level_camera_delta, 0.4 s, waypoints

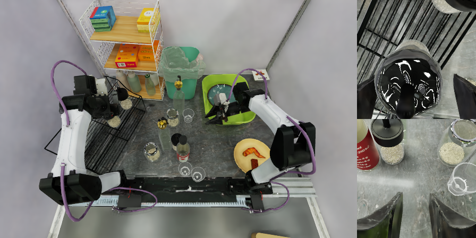R 123 678 390, -94 34 -10, -13 -8 99, 28. L -325 623 395, -7 83 56, 99 -1 14, 82. Camera 859, -2 86 50, 100 2 0

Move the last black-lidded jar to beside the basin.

R452504477492483497499 L497467484507496503501
